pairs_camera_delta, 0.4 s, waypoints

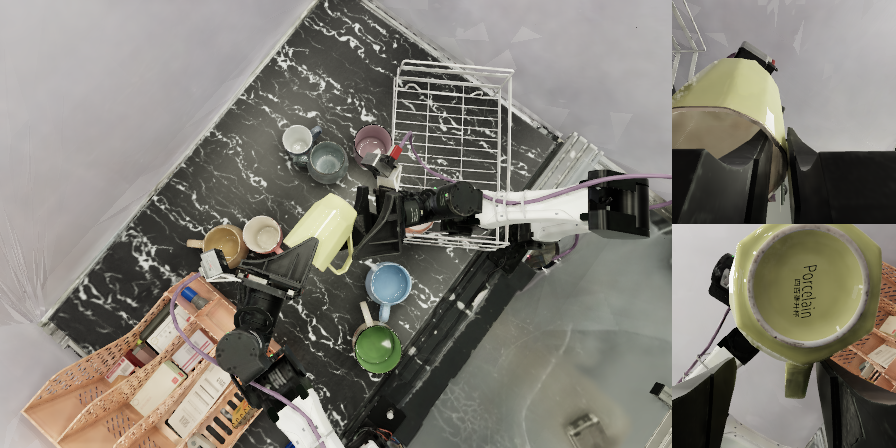R 21 36 729, -90 20 -40, -43 -21 88, 59. L -44 30 679, 31 -94 11, -3 -12 -99, 7. Camera 1057, 0 -13 -99

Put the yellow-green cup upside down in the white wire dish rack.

R: position x=-10 y=+3 z=+10 rotation rx=-0.2 ry=+2.0 rz=+0.6 grip=-14 | L: position x=+0 y=+0 z=+0 rotation rx=-0.3 ry=-0.6 rz=+0.0 grip=-7
